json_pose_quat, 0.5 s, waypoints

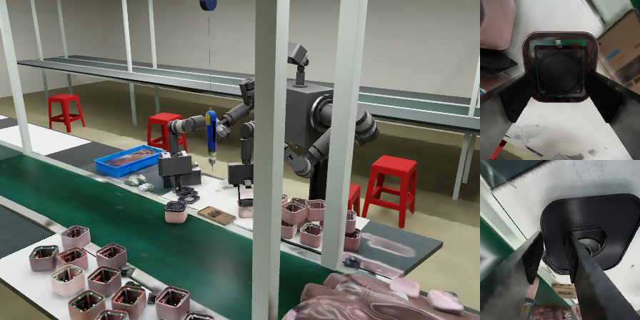R 560 -209 29, 11 27 -96, -99 -4 -12, 24. L 389 125 70, 5 10 -99, 90 -43 0, 59. Camera 1340 1479 853, -53 -78 -34, -83 56 0
{"right": {"position": [0.560, -0.209, 0.029], "rotation": [0.135, -0.720, 0.679, 0.054], "gripper": 0.024}, "left": {"position": [0.389, 0.125, 0.070], "rotation": [0.031, -0.844, -0.533, -0.049], "gripper": 0.059}}

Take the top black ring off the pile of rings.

{"right": {"position": [0.559, -0.210, 0.031], "rotation": [0.135, -0.719, 0.679, 0.054], "gripper": 0.006}, "left": {"position": [0.390, 0.126, 0.080], "gripper": 0.058}}
